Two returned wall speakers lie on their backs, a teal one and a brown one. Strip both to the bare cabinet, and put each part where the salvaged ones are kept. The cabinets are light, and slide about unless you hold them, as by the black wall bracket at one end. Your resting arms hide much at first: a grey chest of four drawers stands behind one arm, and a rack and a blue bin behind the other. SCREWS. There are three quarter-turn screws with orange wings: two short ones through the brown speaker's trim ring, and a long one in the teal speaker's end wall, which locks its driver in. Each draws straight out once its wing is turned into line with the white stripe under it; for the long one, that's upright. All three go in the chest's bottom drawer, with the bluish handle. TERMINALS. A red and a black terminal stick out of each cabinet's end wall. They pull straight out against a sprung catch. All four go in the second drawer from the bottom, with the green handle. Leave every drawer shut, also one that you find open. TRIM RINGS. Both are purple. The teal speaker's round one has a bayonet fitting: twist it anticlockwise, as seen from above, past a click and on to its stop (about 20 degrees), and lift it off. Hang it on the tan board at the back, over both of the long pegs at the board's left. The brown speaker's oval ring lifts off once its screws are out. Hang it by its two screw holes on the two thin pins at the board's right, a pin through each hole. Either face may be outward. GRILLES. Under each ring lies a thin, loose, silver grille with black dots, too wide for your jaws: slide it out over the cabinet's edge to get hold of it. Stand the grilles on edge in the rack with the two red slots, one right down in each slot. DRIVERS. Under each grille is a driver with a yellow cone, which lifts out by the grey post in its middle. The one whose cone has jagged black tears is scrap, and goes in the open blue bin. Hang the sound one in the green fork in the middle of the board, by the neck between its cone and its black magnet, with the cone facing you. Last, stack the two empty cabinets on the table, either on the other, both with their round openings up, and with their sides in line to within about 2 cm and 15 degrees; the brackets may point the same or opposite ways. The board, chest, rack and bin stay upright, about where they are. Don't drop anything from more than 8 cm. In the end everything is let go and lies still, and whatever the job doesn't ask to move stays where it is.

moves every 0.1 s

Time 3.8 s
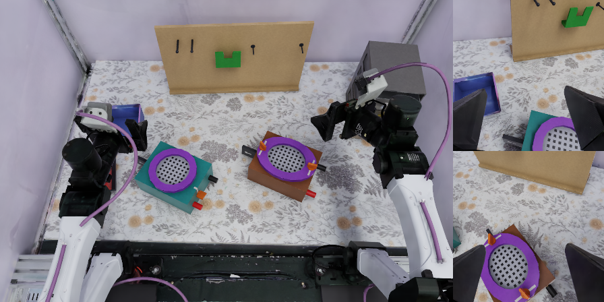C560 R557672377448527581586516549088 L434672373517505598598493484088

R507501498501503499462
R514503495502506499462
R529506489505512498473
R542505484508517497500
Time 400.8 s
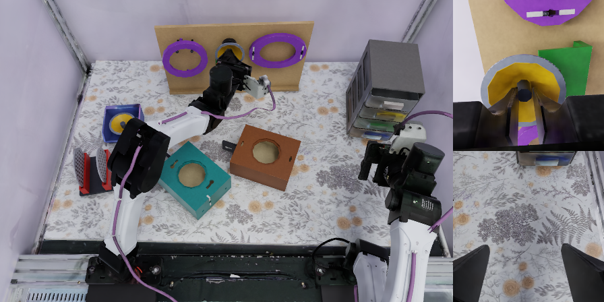C560 R593695353511555583599500487079 L498684439535508593498600492016

L498479503507501497490
L499479502507501497490
L499479502507501497490
L499479502507500497490
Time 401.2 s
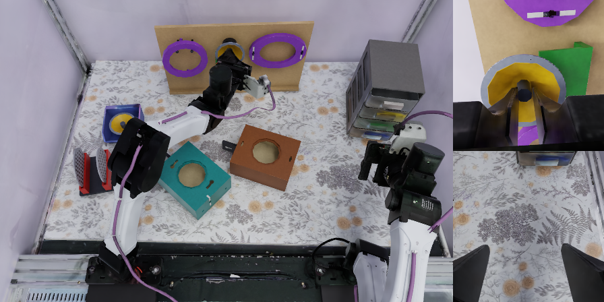C560 R593695353511555583599500487079 L498684440535508593498600493016

L498480502507500497490
L497482501506499497490
L497487501505499498490
L497493500
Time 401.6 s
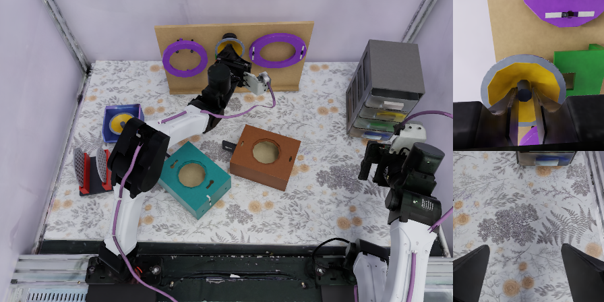C560 R593695353511555583599500487079 L498680440536502593500600498016

L498496500
hold
hold
hold
L499502499
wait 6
L498506502
L496511505
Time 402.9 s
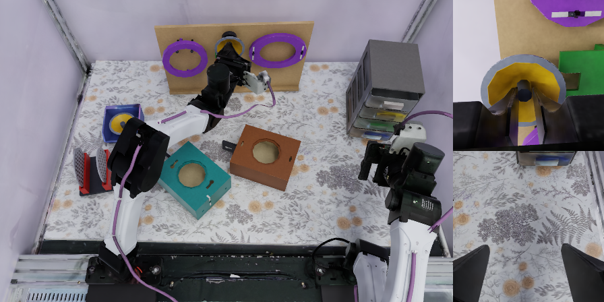C560 R593695353511555583599500487079 L497679440535500594501600499016

L495516506499501501490
L495521507
L498526505
L502532502
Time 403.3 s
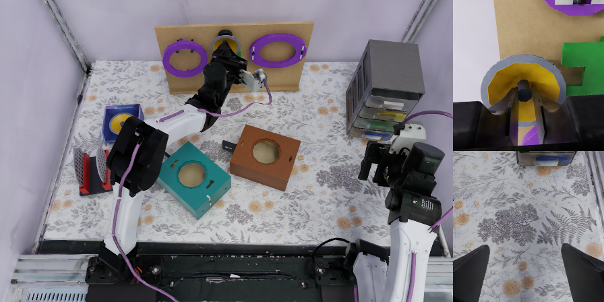C560 R593695353511555583599500487079 L495679442534499594501600500016

L505535500498502502490
L505534500498502501490
L505530500
L505528499
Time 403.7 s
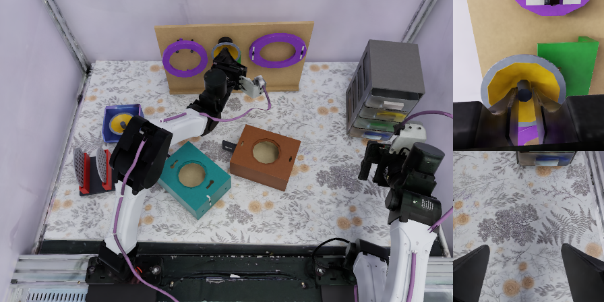C560 R593695353511555583599500487079 L495685442534500594500600499016

L505523499
L505521499
L505521500497501502490
L504521499497501502490
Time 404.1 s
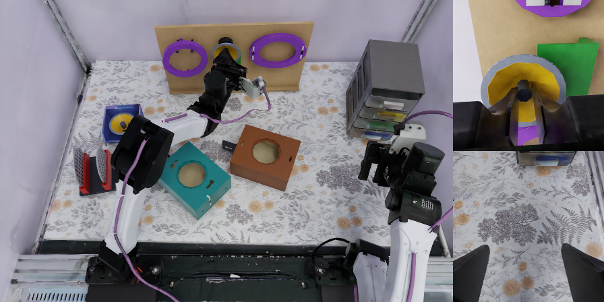C560 R593695353511555583599500487079 L495686442535499594501600501016

L504521499497501502490
L504522500497501502490
L504521500497501502490
L504520500496501502490
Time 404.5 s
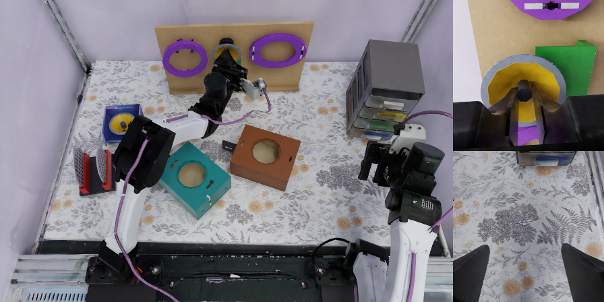C560 R593695353511555583599500487079 L496687442536498593501600502016

L502518500496501502490
L499512500496500501490
L498509501497499501490
L497504501
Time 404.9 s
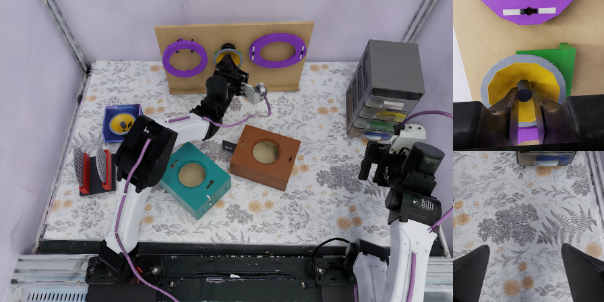C560 R593695353511555583599500487079 L497691441537501593499600499016

L498499501
L498497501
L499496501
L498496501
L499496501
L499496501
L499496501
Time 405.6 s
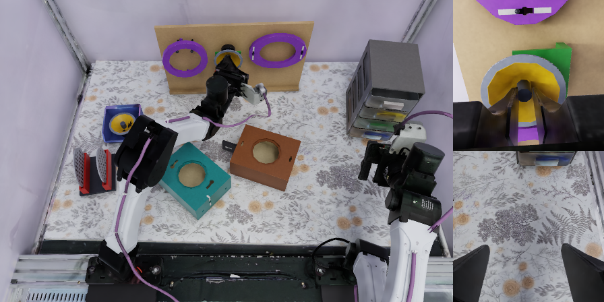C560 R593695353511555583599500487079 L496692441536502593499600498016

L499495501
L499495501
L499494501
L499494501
L499496500501500499514
L499498501501500499508
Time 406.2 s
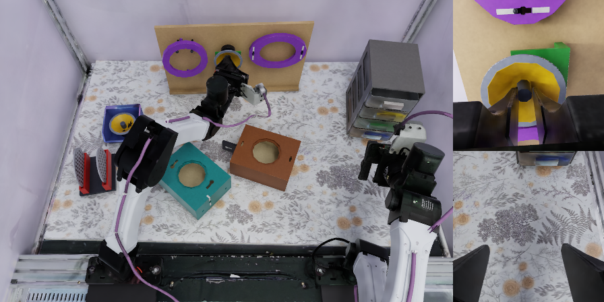C560 R593695353511555583599500487079 L496692441536503593499600497021

R494501504499496499476 L499500501501500499507
R488501509498493498476 L500501500
R474504518497484497483 L501501500501501500505
R462505526496478496500 L502501500501501500505
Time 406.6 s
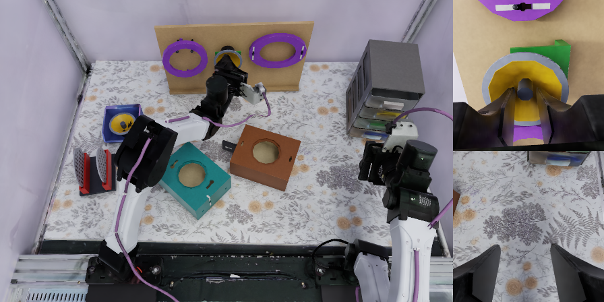C560 R588697355503558581600500497056 L496692442535503594499600497026

R452505533496471495500 L502500493502501499505
R447503537497468494500 L501499486
R445500540498466493500 L501499477
R443499541499464494500 L501498470
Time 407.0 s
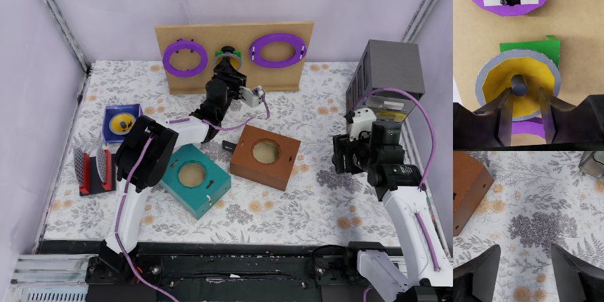C560 R571703364481568571596497529056 L494696440534504594499600497029

R440499540498463495500 L499490460502500496500
R438499539498462496500 L497487453501499493500
R437501537497461496500 L485483450499495485540
R436503534496460497500 L473478450497492477540
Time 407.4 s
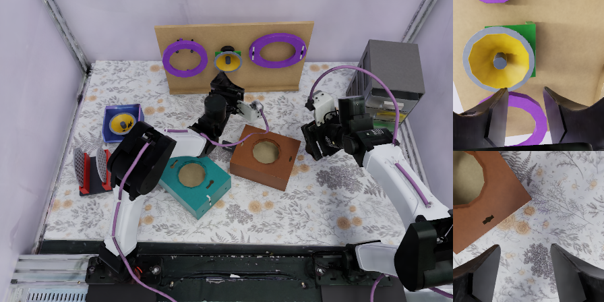C560 R553706376462574556580496560056 L491700427530508595502600491054

R437504531495460497500 L456478449495487470540
R438506527493460497500 L447481446493484466513
R443507522493464497500 L442487444491482464509
R449507518493467498500 L442494443489482464500
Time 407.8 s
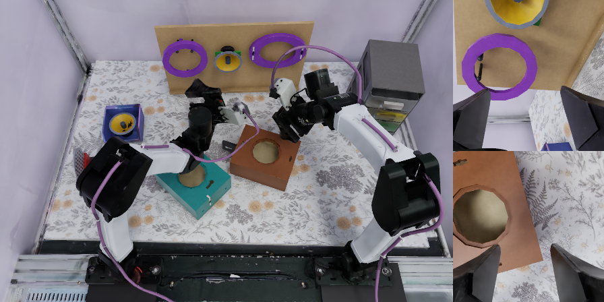C560 R535708389449578536554496584056 L476695412517509598533594486080

R461512510495474499500 L442502443486483465500
R470516506496480500500 L441509442484483466500
R482520497496487500500 L440515443483483467500
R489520494496491501500 L441520443482483469500
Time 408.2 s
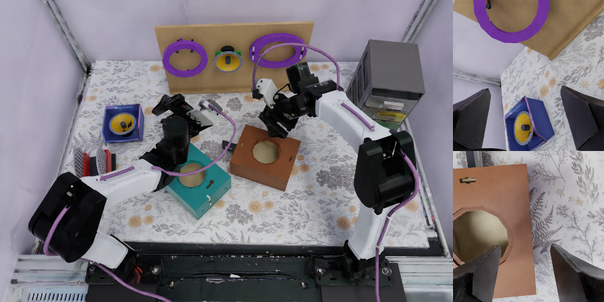C560 R528714393446580526540497592056 L458691396503515599565575487080

R492511494497494502500 L446523444481484471500
R493505494498495502500 L449527445480486472500
R493505493497496502500 L453530446479488473500
R494505493497496502500 L455533446478489474500
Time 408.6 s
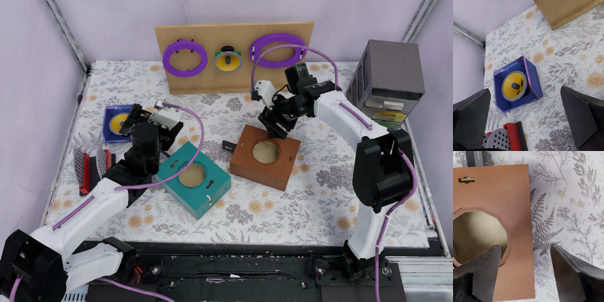C560 R528715393446580525538497592056 L440688382492524597586550495080

R494505493497496502500 L460535445477491473500
R494505493497496502500 L463536443477493472500
R494505493497497502500 L465533444478494471500
R496504494497498501500 L467527445479495469500
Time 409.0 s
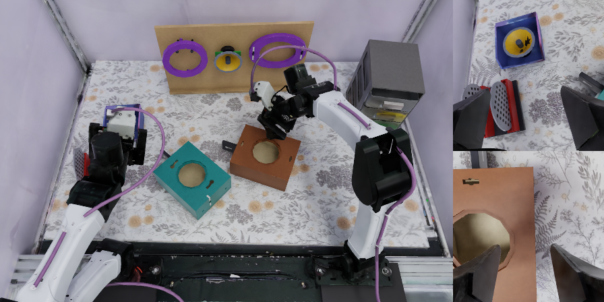C560 R526716392444580523536499593056 L422692367484539591596526506080

R498502495 L474520453483496472500
R500501496 L482514460486498474500
R501501497 L493511472490502480500
R501501498 L498511480492503485500
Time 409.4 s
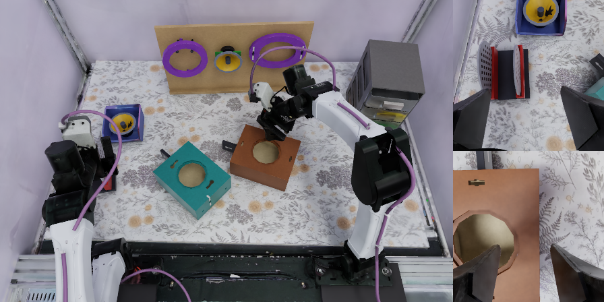C560 R526716391444580521535500594056 L408692355480550584598506520080

L507508490495506490500
L513507496497508494500
L514505500498509496500
L512504501499508497500
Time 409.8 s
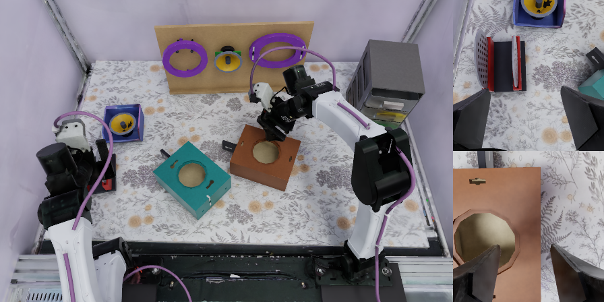C560 R526716391444580521535501594056 L408693353483553583598501520080

L510504501499507498500
L509503501499506499500
L507503501499505499500
L505503500499504500500
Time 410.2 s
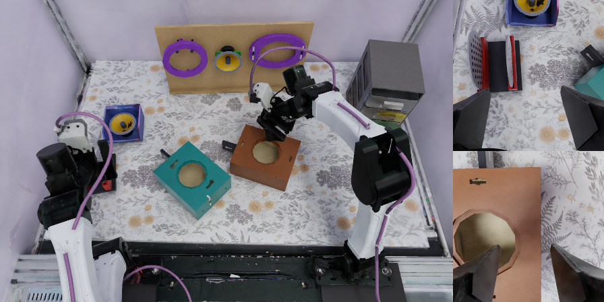C560 R526716391444580521535501594056 L410694353487554583599499516080

L503502500
L502501500
hold
hold
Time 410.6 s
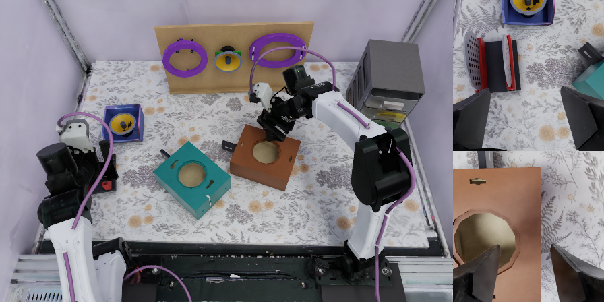C560 R526716391444580521535501594056 L411694353489554583599499514080

hold
R500507502501500501500
R500513504502500501500
R500522503
R500527504
R501529503
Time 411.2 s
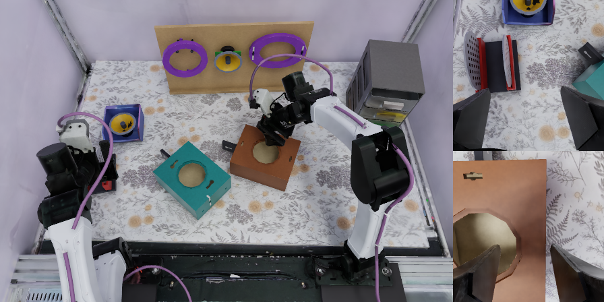C560 R526723390444581520535502594056 L411694353489554583599499514080

R501527503502500501500
R500522504
R499517507503500501500
R499510508503500501500
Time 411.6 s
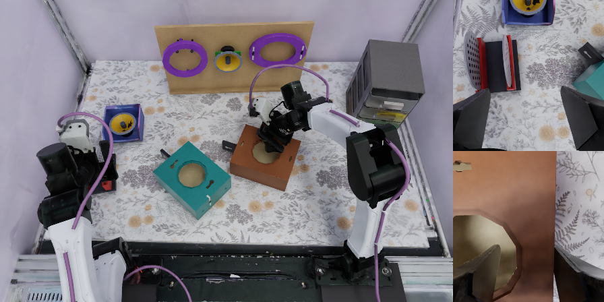C560 R527730389445581519535502594056 L411694353489554583599499514080

R499505507503500501500
R500501505503500501500
R500499504
R501500503
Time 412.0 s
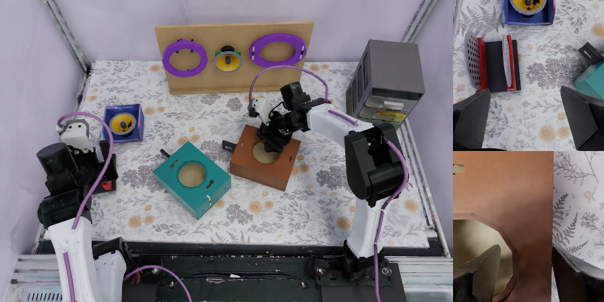C560 R526731390444581520535501594056 L411694353489554583599499514080

R501499503
R501499502
R501499502
R501498501
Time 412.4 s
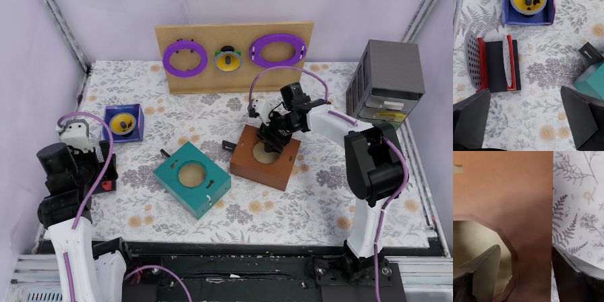C560 R526732390444580520535501594056 L411694353489554583599500514080

R500498501
R500498501
R500498500
R500498500
R500498500
R500498500500500500460
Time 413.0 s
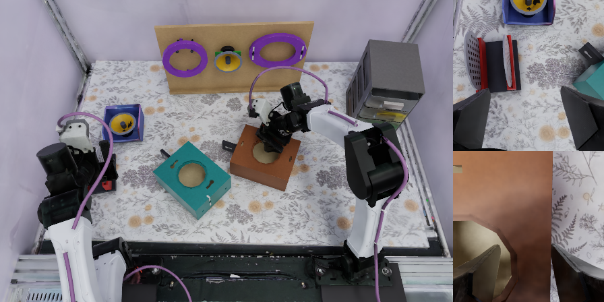C560 R526732391444580521535500594051 L411694353489554583599500514080

R500498500500500500460
R499498500500500500460
R500498499500500500462
R500498500500500500462
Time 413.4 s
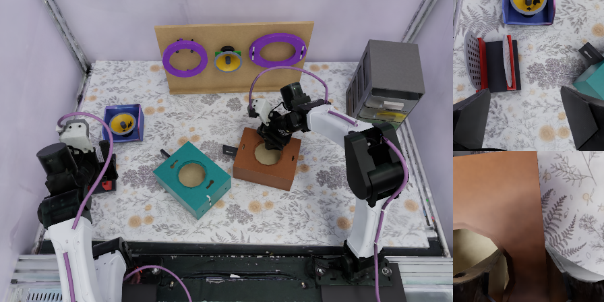C560 R526732391444580521535500594038 L411694353489554583599500514080

R500498500500500500462
R501493498499500500490
R501487496498500500490
R501475496
R501464495
R499457500
R497451506504500502490
